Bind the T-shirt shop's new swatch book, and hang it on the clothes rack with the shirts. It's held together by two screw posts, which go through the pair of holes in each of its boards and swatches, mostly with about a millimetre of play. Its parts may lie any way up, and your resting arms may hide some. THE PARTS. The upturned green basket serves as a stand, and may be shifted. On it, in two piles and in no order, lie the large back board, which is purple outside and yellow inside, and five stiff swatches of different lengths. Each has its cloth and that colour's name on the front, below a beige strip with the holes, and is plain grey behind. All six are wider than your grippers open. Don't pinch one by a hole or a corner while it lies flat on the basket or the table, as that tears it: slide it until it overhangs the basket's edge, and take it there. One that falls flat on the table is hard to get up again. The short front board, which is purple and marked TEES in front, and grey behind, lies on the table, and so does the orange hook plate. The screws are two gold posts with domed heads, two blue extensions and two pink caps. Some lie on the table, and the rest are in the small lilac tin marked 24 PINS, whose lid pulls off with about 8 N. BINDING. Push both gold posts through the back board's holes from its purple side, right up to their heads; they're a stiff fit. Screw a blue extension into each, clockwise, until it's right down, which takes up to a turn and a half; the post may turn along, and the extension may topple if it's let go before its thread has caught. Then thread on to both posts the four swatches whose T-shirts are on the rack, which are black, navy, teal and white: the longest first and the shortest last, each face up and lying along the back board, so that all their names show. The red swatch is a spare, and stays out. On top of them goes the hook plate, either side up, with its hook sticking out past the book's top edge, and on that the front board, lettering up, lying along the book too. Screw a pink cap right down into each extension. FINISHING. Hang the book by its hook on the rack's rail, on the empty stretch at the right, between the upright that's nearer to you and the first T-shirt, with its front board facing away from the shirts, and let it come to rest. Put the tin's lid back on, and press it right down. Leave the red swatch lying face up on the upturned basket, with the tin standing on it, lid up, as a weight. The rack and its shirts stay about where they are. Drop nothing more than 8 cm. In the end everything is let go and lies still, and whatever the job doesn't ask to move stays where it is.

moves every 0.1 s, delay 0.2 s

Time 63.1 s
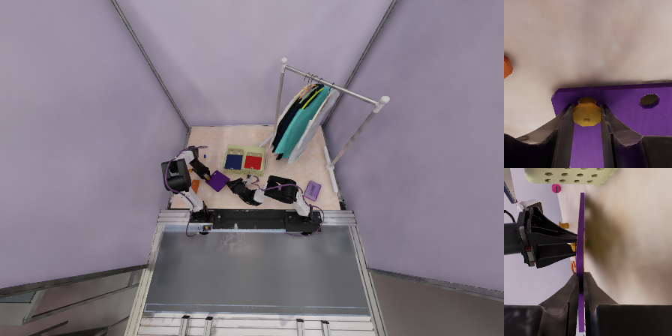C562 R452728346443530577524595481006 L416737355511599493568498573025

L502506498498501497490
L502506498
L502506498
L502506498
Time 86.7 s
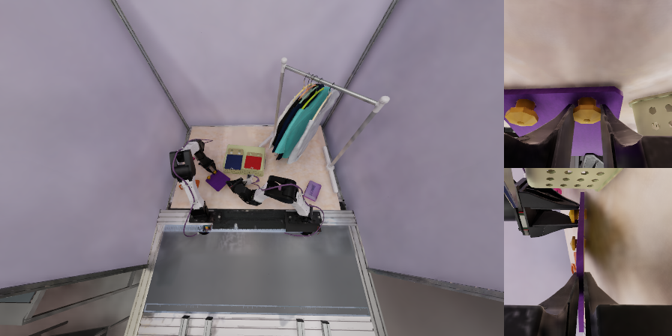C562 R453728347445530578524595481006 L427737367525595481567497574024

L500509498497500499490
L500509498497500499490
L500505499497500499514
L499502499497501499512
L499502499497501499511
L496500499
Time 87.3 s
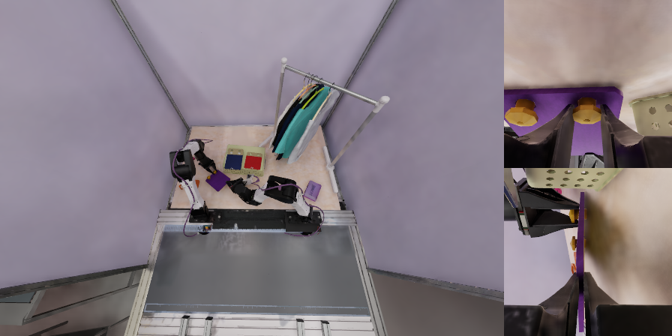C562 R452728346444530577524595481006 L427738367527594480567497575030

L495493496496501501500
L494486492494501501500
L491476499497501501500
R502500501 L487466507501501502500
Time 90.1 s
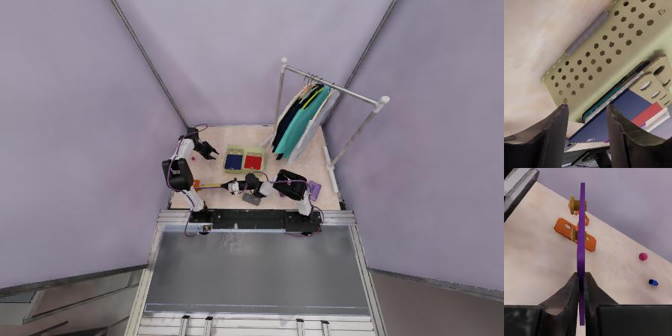C562 R447706329401498489492440579006 L433713387536589529560454565037

R495533498559490486495
R495535498552492481495
R493523501539497484495
R493510506529501488495
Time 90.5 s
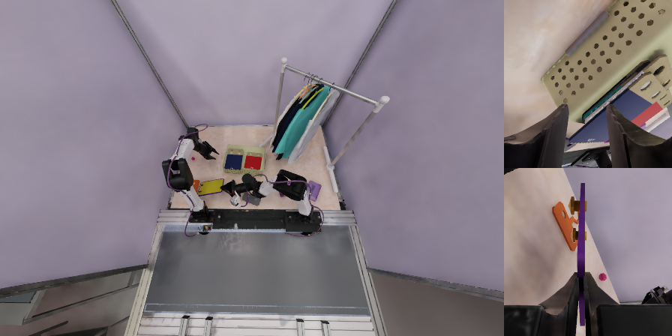C562 R446713325404516478478408531006 L433713387536589529560454565037

R496500512519504494495
R497494516512505497495
R498492517508506500495
R498490516506506500495
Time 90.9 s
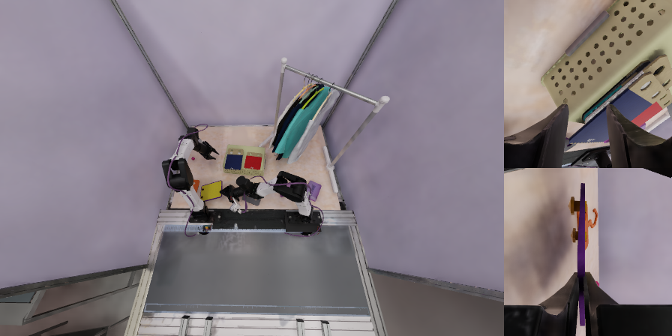C562 R445720322409533477465406505006 L433713387536589529560454565037

R497489516505506501495
R497488516504506502495
R497488514503506502495
R498491511502505502495
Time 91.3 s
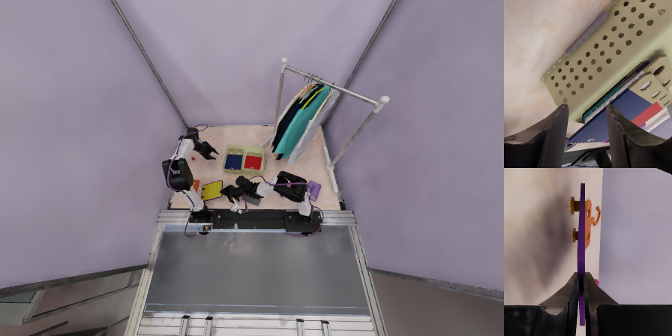C562 R445720323409535478463407502006 L433713387536589529560454565037

R500496508501503501495
R500499505
R500500503
hold
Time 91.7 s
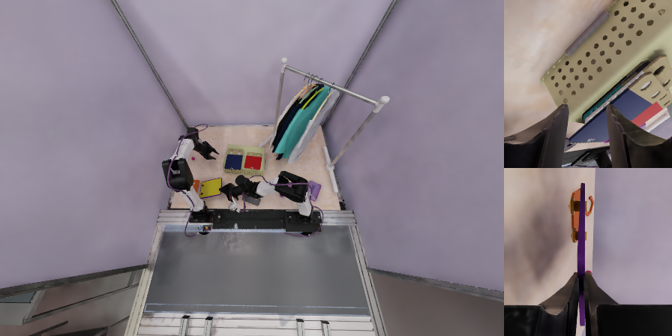C562 R444717325408534483465406501006 L433713387536589529560454565037

hold
hold
hold
R500501499
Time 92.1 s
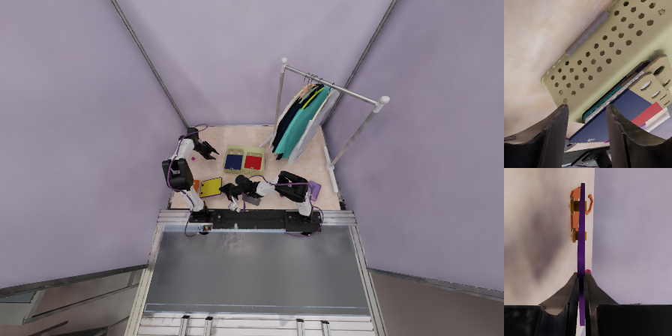C562 R444717326407534483465406501006 L433713387536589529560454565037

R500501498
R499502500502503501495
R498502502503507503495
R498510502503509502495
R500519498503509500495
R502529494500506497495
R506538494498504495495
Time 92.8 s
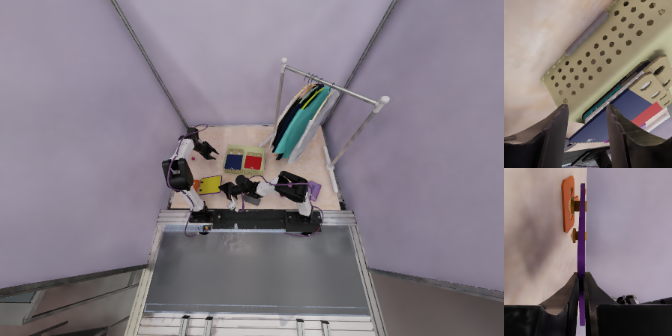C562 R443714328406531490469405499006 L433713387536589529560454565037

R507536496497503494514
R507529496497502495511
R506522496497502496509
R506523495497502496500
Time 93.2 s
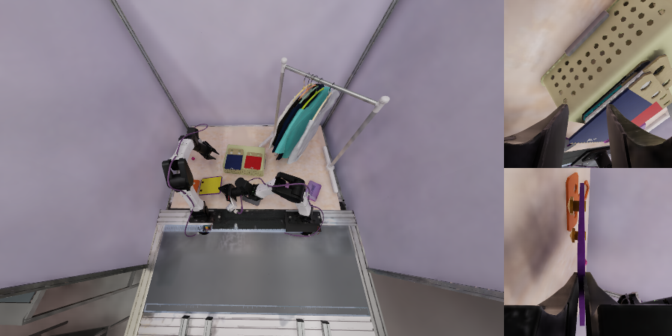C562 R442718327405532493468405498011 L433713387536589529560454565037

R507524495497502495500
R507525494496501495500
R510535493496501489500
R511541493496500485500
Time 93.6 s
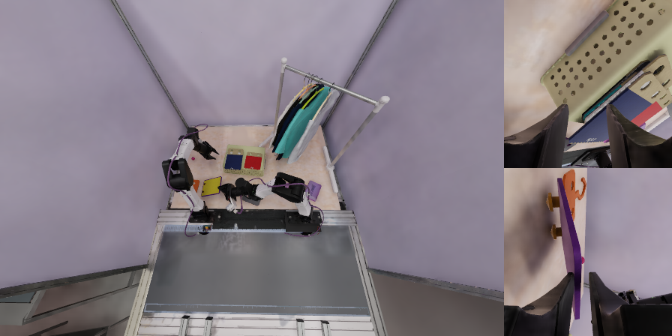C562 R442718328405531494469405498016 L433713387536589529560454565037

R510539495497500483500
R510538497497500482500
R512542497497500479500
R513543496498499477500
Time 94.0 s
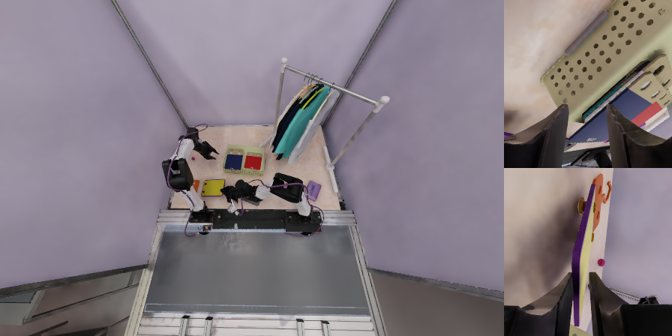C562 R445727326409540494460409502016 L433713387536589529560454565037

R515536496499498476500
R518531496499498474500
R521516496499498474500
R524504496499498473500
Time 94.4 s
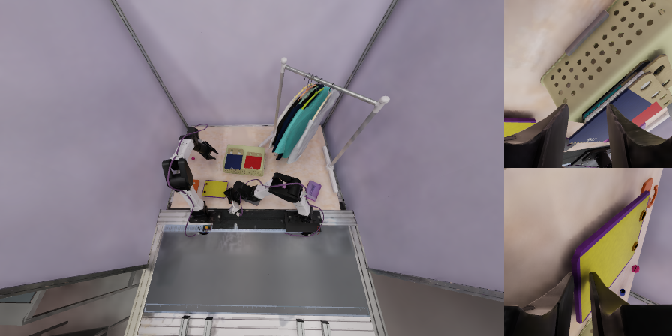C562 R449737326418556493443418505016 L433713387536589529560454565037

R522485496499498479500
R517466498500498486500
R509459498501498494500
R501457500502498499500
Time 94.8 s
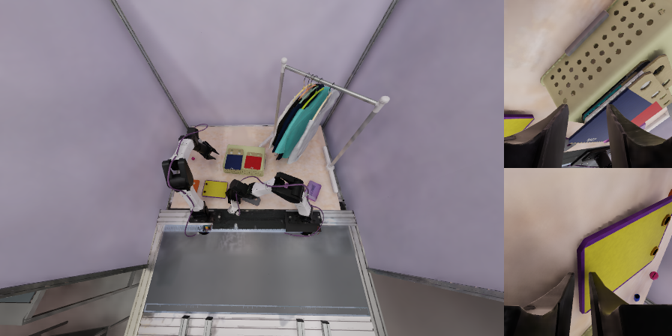C562 R451737326429570492430429506015 L433713387536589529560454565037

R500470500502498500500
R502482499502498499500
R503488498502498498500
R501487498502498499500
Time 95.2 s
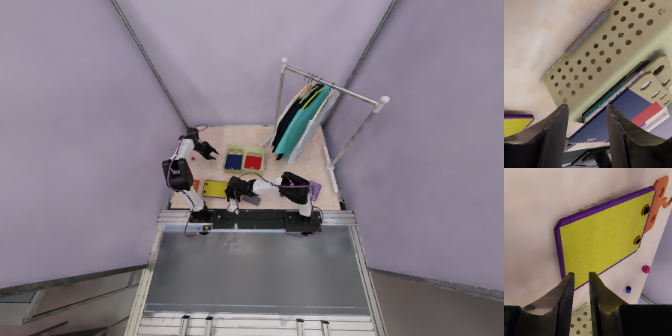C562 R452729326430571492429430506015 L433713387536589529560454565037

R500486498502497500500
R499485498502497500500
R499485499502498501500
R498487499
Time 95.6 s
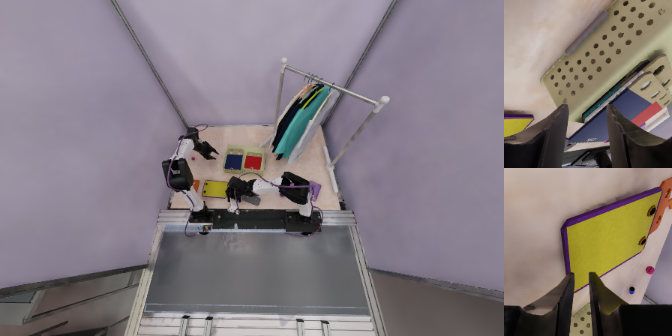C562 R453729326432573492427432506015 L433713387536589529560454565037

R499493499
hold
R500503500
R500503500
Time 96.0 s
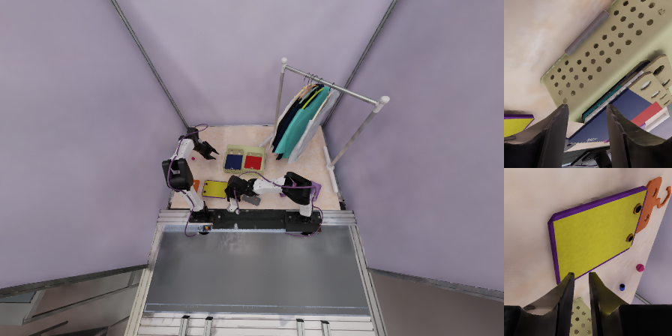C562 R452725326431572492428431503015 L433713387536589529560454565037

R500502501
R500502501
R500502501
R500502501
R500502501
R500502501
R500502500
R507502500498501497515 L497500494497498500463
R515502500497503494515 L495499487494496501463
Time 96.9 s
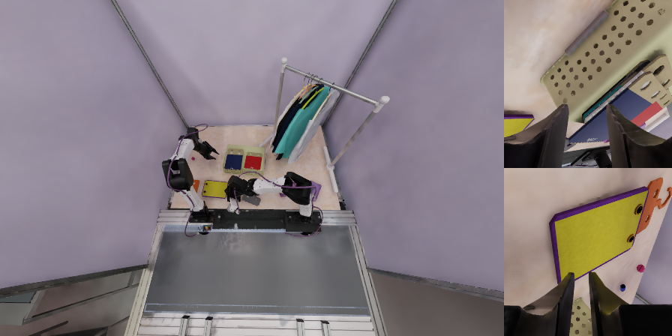C562 R452725326431572492428431503015 L433713387536589529560454565037

R532499500496508488510 L489499474490489503477
R548493500494513484500 L483500462487483506500
R567483502493519482500 L473507443482475509500
R581480503492524480500 L466516430478470511500
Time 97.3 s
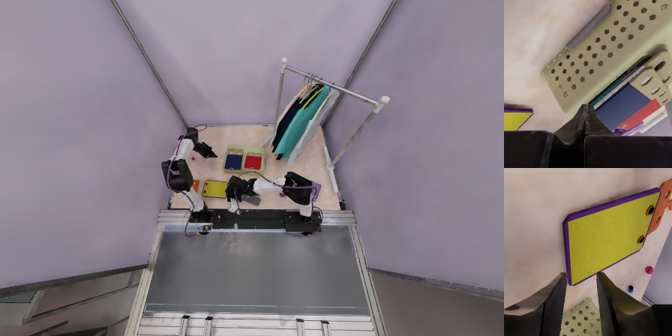C562 R456726325435576493424435505030 L433711385535589528558456569000

R596490505491528477500 L461526422475467512500
R607502505489531473500 L460532419474465514500
R613513505488533471500 L462535424476468513500
R614517503488533471500 L465536429477470513500
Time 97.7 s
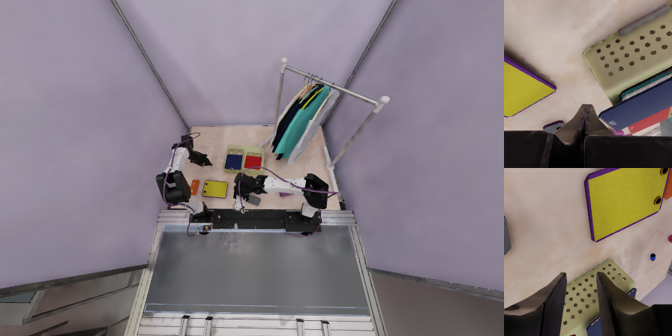C562 R473714326443582501420444522030 L425712366522595522540471587000

R613519502488533472500 L470535441481475512500
R612519501488532473500 L474535449483479510500
R608521502488532475500 L481530461485486508500
R605523502488531476500 L485524471488490506500
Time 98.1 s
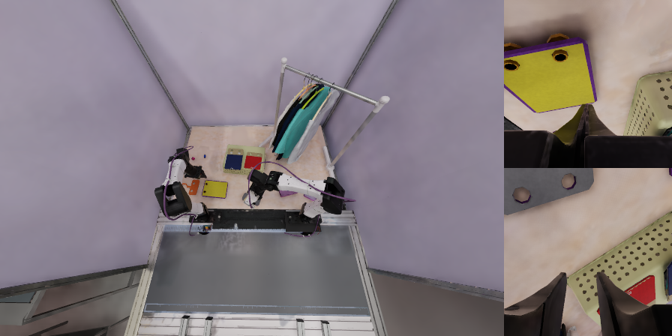C562 R501714330462592508422463550030 L416719348508599510516489598000

R600529501487529477500 L490517482491494505500
R596533500487527478500 L492513486493496504500
R584537496488523481500 L493511489494497504500
R572538493489519483500 L494510489494498503500
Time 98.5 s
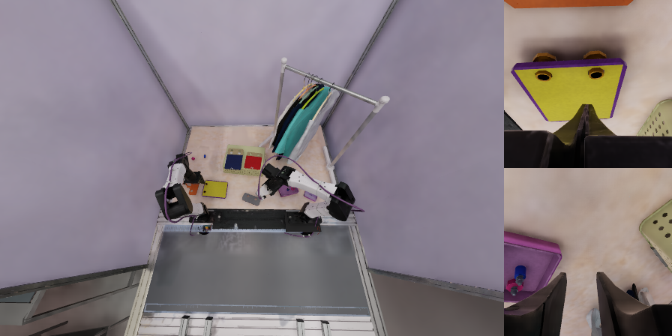C562 R529718335481598509437480575030 L414724341504600504507496600000

R551531490491512487500 L494510489494498503500
R536524489492506490500 L495510489494498503500
R521516490494502493500 L496509490494499502500
R514513490495500495500 L497506493496499501500
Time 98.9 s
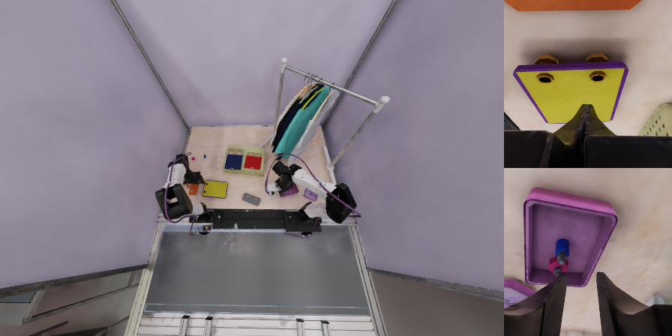C562 R548726336495600504453494588030 L413725340503600503506497600000

R511511490495500495500 L498504496
R511511490495500496500 L499503497
R511510490495500496500 L501502499
R511510490495500496500
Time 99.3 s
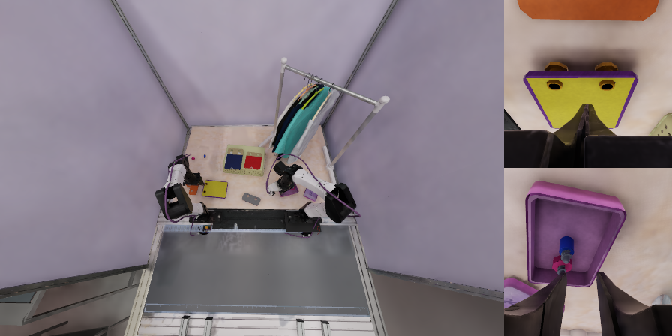C562 R550727336496600503453495588030 L412726339501600500505500600000

R510509491495500496500
R507505494497500497500
R504503496
R503501497
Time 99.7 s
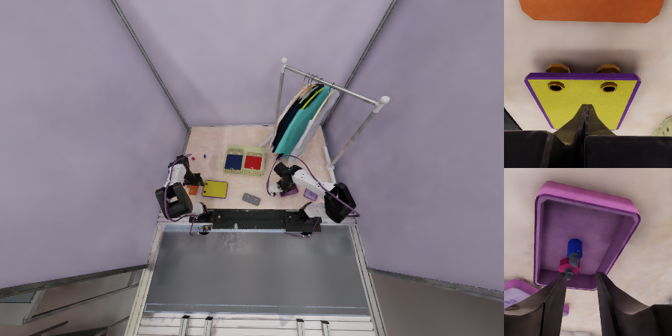C562 R552729334498600501453499588030 L412727338501600499505501600000

R502500497
R501499498
hold
R498503502501502501500 L500504504502501501500
R495508504503504502500 L499508507504500501500
R495513502502504502500 L501516502503500501500
R495516502502504501500 L503519498
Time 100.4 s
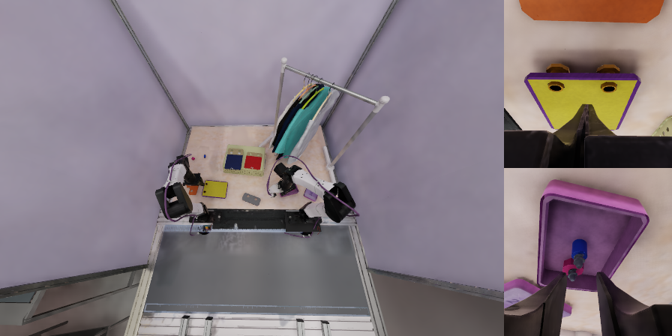C562 R553730333500600500453500588030 L412727339501600499505501600000

R495514502501504501500 L504518496500500500500
R495513502501503501500 L502515499
R496511501 L501512503
R496508501 L501510503
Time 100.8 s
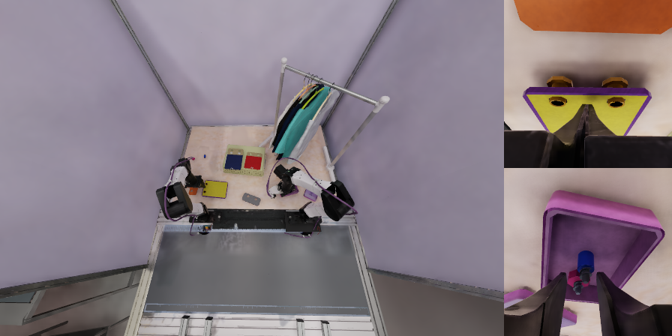C562 R553735332501600498455502589030 L413732337501600499504501600000

R495505502 L501509502
R494502504 L502510501
R494501504 L502511500
R494501503 L502513499
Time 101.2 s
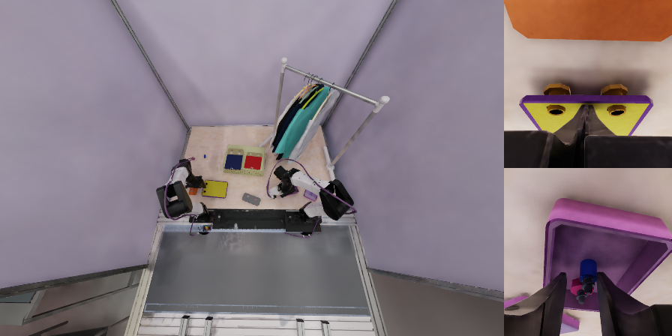C562 R554737332501600498456502590030 L412734338501600500504500600000

R495501502 L503514497499500499500
R495501502 L503514497
R497501501 L503511498
L503507498
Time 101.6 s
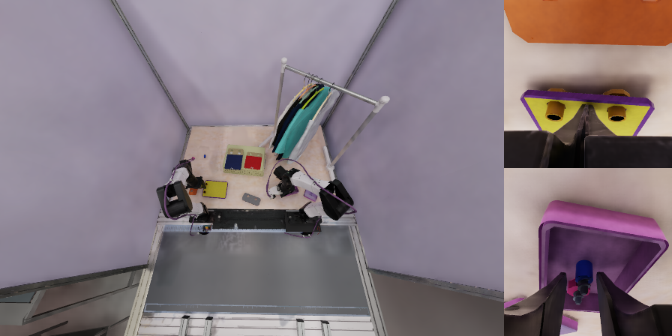C562 R553737332500600499456501590030 L412736337501600500504500600000

L503507498
L503507498
L503507498
L503507498
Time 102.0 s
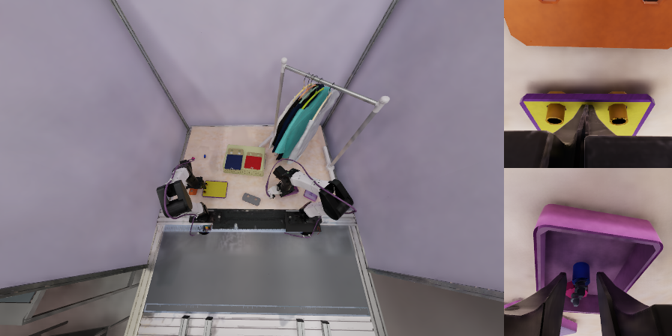C562 R553737333500600500457500590030 L412737337501600500504500600000

L503507498
L503507498
L503507498
L503507498
L503507498
L503507498
L503507498
R500500499499500499470 L505502492496500498500
R500500499499500500470 L507496486493500497500
R500500500499500500482 L506483489495500498500
R500499500499500500486 L505470493497500499500
R503494495497500498486 L508460501504504498540
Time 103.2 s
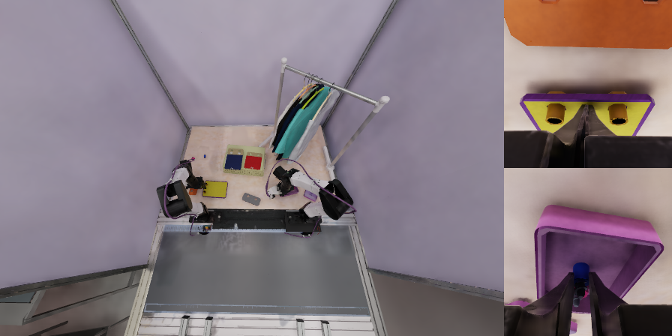C562 R553737333500600500457500590015 L413737337501600499504501600000

R507489490495500497486 L511454510512507497540
R503477495497500498490 L524456511520515493534
R496465503501500501490 L535458510526521490500
R480458508506503508490 L547456514536530488500
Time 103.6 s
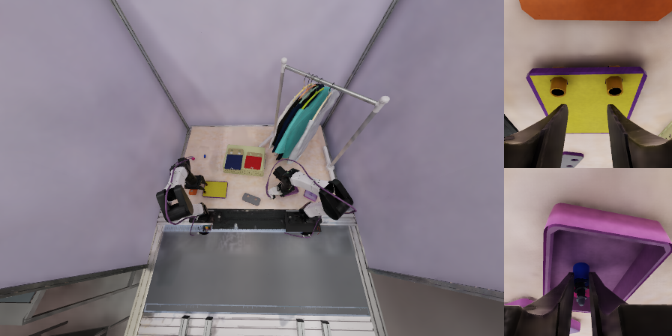C562 R554737331502600497457504590015 L414728337502600503506497600039

R470457505508506514490 L555454516543536487500
R449455506512507525490 L562456514547543486500
R432451511515508535490 L565454516551547486500
R417440516519508548490 L567454515553550487500
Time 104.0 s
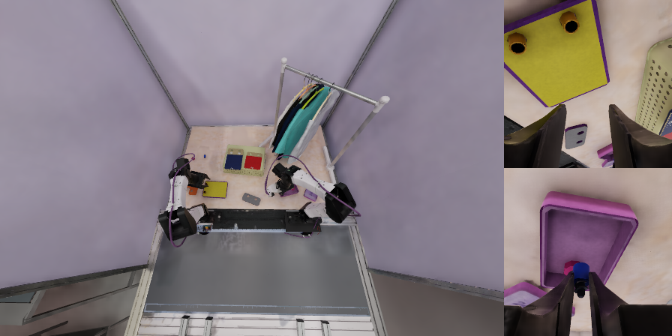C562 R548727332495600502458497590015 L425715340515593534528463589041

R406430520521507559490 L568452514555551488500
R409426518520502565490 L568452510556552489500
R413425514519497568490 L567451507556552489500
R426434509516490563490 L565451504557552489500
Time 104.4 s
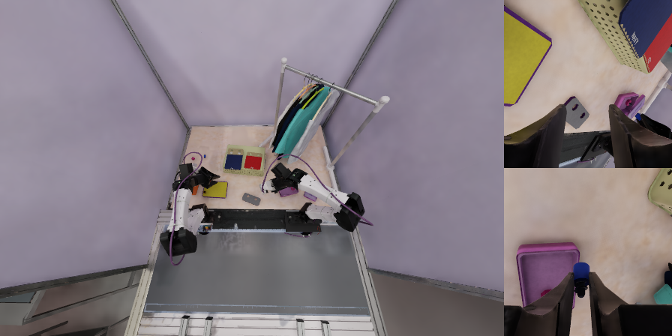C562 R528713334458589518469467589015 L444706342546568557551427546041

R432435508517486561490 L564451502559552489500
R440434509518482556490 L561453500560550489500
R448433510520481553490 L559454498561549489500
R457434509521480546490 L554459497559545489500
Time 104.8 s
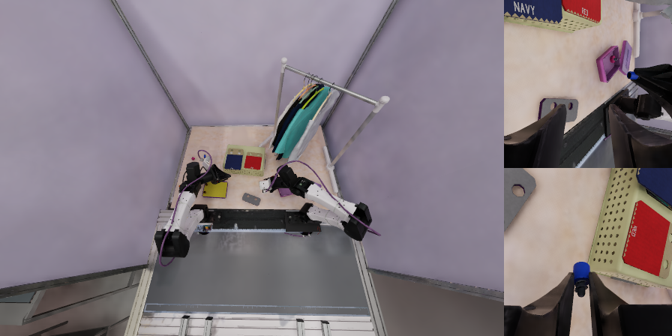C562 R510703335418553522487446583015 L463698342579536550549414485041

R463438507521480541490 L549462496558542488500
R472449505517482532490 L540470494549535489500
R480461503513485525490 L532478493540530491500
R487466501511489519490 L521481494531522493500
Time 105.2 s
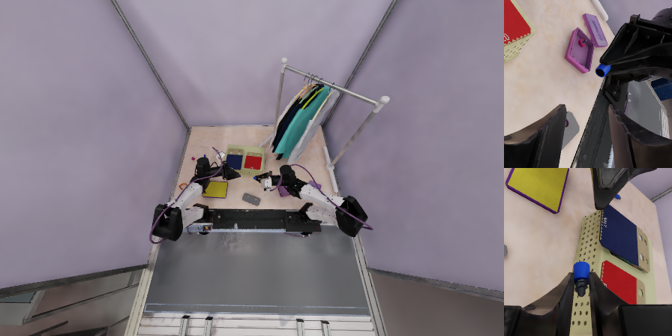C562 R498697338403520511496436577015 L479693343597512522524426438041

R493473500509492514490 L515480496525516494500
R497477500507495510490 L509478498520511494500
R500479502506498508490 L506479498517508495500
R501482502505500506490 L504481499514506496500
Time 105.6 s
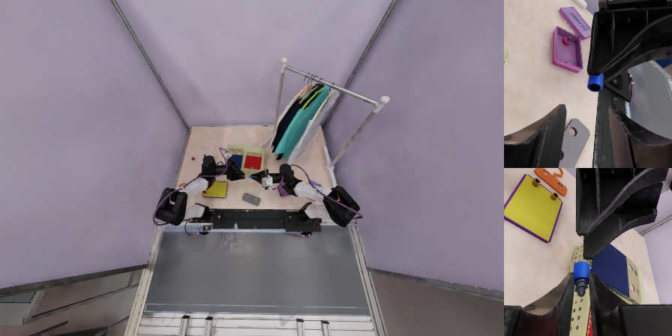C562 R493693338400506500496433574015 L485694342600505505507437422041

R501485503505501506490 L503483500512504497500
R501486504504501505490 L503484500511504497500
R501486504504501505490 L503484500510504497500
R501489504504501504490 L503486500509503497500
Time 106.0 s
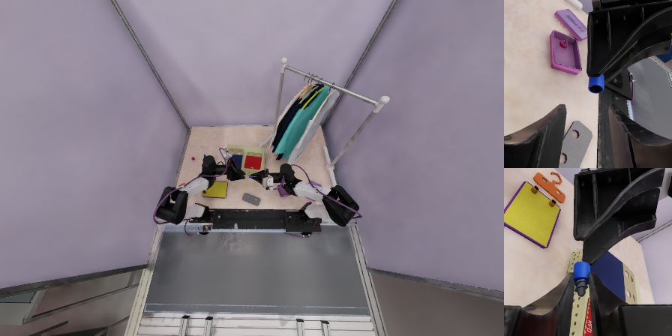C562 R493692337400504499496431573015 L486693341600503503504441419041

R501491502503501503490 L502491499506502498500
R500495501 L501497499
R500498500
hold
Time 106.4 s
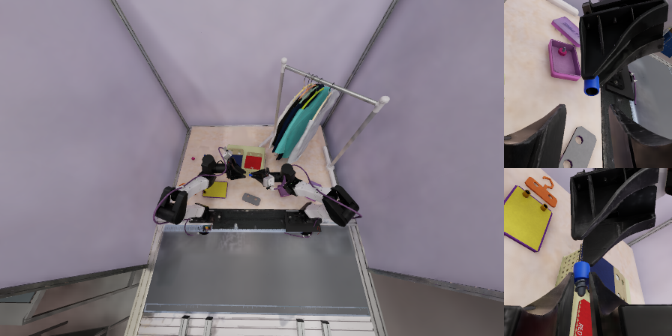C562 R493689338400500499499429570015 L487689341600500500500448415041

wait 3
L503500500
L506499500499498500500
L510498499
L511498500499497500500
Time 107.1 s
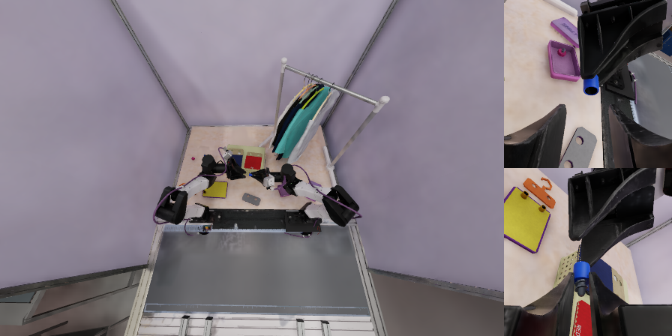C562 R493688338400500499500429570015 L487689341600500499499449414041

L509498502499496500500
L508498505499496500500
L507498506499496500500
L507499506499496500500
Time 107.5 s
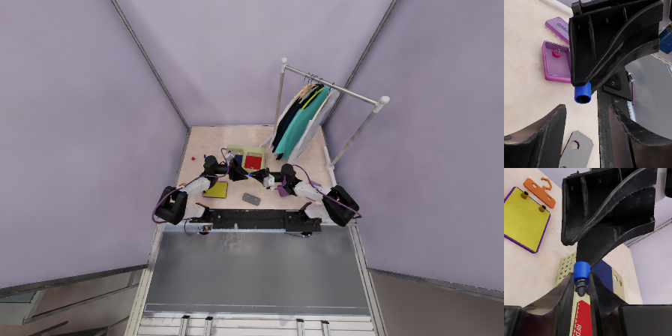C562 R493688338400500499500429570015 L490689339600500497498449414041

L507500505499497500500
L508502505498497501500
L506502506498497501500
L504502506498497501500
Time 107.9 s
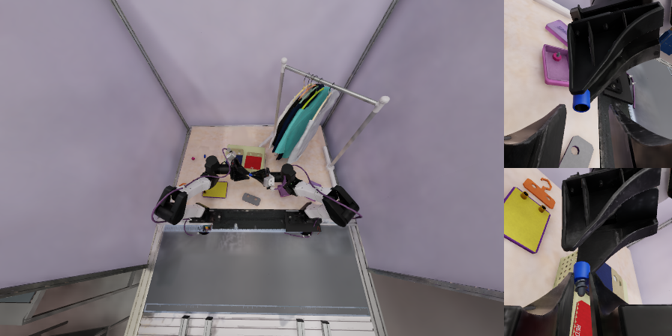C562 R493688338400500499500429570015 L492688339600500498498450414041

L501503506498497501500
L501504505498497501500
L501504505498497501500
L501504504498498501500
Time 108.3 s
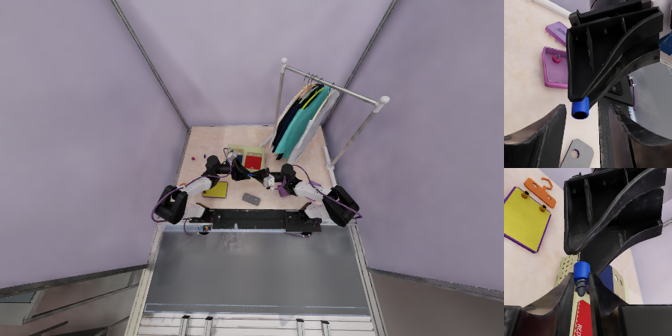C562 R493689338400500499500429570015 L493687339600500498498450413041

L500503503
hold
hold
hold
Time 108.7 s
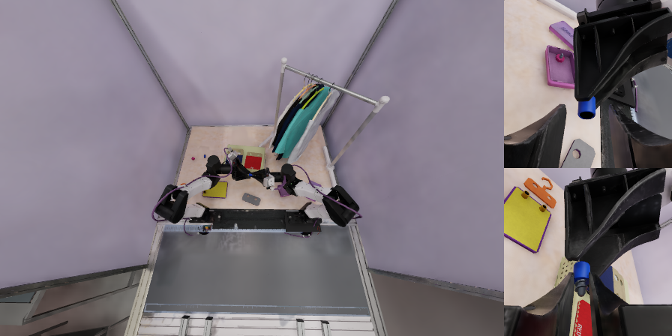C562 R493689338400500499500429570015 L494689340600501500500448414041

hold
L500499500500500500460
L500499500500500500460
L500499500500500500473
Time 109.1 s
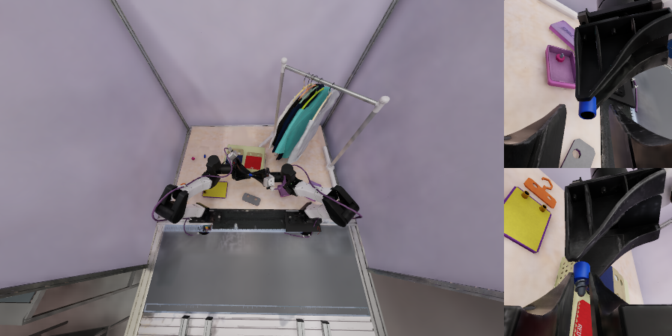C562 R493689338400500499500429570015 L494689340600501500501448414034

L500499500500500500486
L500499500500500500486
L500499500500500500486
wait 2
R500500500500500500516
R500500500500500500516
R500500500500500500515
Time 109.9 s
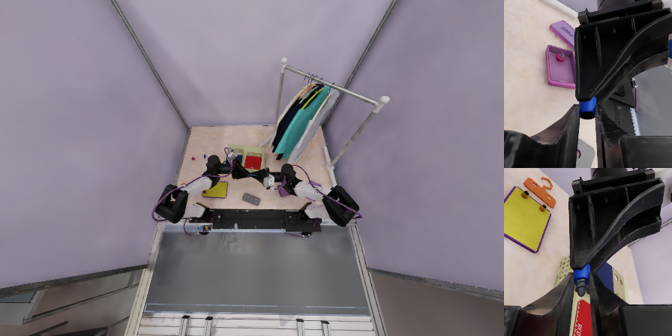C562 R493689338400500499500429570015 L494689340600501500501448415015

hold
hold
hold
hold
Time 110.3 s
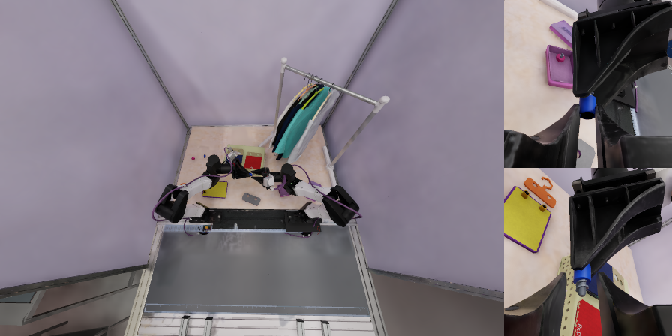C562 R494689338400500499500429570030 L494688340600501500501448415015

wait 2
R505501499500499499500 L495500498
R510502498499498499500 L490501497500501500490
R518506498497498497500 L481502497496500501490
R523510497496498495500 L472506497493499502490
R497508493503494491500 L470508495484496504490
R469505489511490487500 L473510491476494505490
R442516486516483484500 L477511488471492505490
